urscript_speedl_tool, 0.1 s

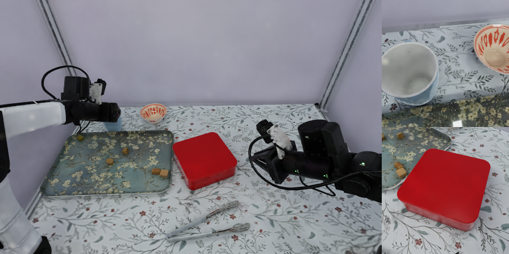R 166 470 408, -60 51 62, 72 1 70, 9. L -321 501 671, 13 61 78, 99 -3 -15, 86. Camera 667, -2 66 75, 100 3 0

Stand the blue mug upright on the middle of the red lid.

speedl(in_tool([0.000, 0.000, 0.000, 0.00, 0.00, 0.00]), a=5) # right
rq_move(232) # right
speedl(in_tool([0.030, -0.081, 0.041, 0.17, -0.03, -0.11]), a=5) # left
rq_move(0) # left
